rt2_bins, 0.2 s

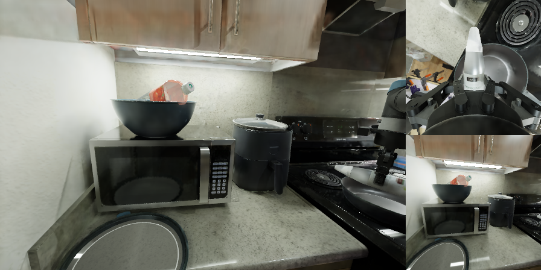R 368 -280 187, 1 5 -100, 26 -96 -5, 50. Camera 178 456 417, 88 -43 -22, -43 -90 3

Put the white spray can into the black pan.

0 122 114 110 125 130 141 226
